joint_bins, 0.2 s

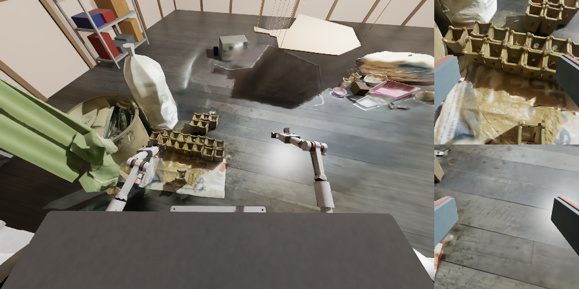R joints 111 -78 -86 -78 15 51 -6, 713 -404 531, 75 -1 -66, -1 -100 -1, 78. L joints -80 -87 102 -103 13 45 -19, 645 406 488, 75 1 -66, 2 -100 1, 78. Torso joints 344. Base. Camera 117 0 1281, 56 1 -83, 1 -100 0

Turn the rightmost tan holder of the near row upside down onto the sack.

128 128 128 128 128 128 128 255 128 128 128 128 128 128 128 255 128 134 123 128
